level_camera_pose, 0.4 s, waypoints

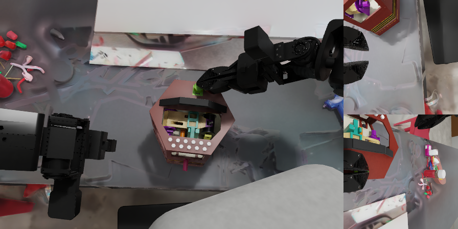R 73 669 301, -77 63 9, 11 -1 99, 0. L -165 690 151, 4 98 20, -99 1 12, 18. Camera 914, 0 95 31, 100 0 0
R518667325423563509511499599000 L459673288504598520401501512018

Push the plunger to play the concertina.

R518666325423563509511500599000
